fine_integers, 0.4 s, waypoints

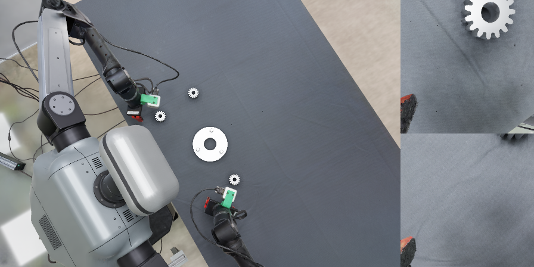R 240 -218 79, 15 23 -96, 60 -79 -10, 84. L 175 240 68, 3 -25 -97, -60 -78 18, 84. Camera 246 -61 1231, 6 9 -99, 86 -52 0
24047,-21774,7896,-27994,-9268,-3185,8440,17468,23994,6813,27574,-9102,1618,8440

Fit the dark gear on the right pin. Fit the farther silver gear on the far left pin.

29026,-19452,7025,-24809,-13963,-4583,8440,23215,23364,7281,24092,-14513,3748,8440
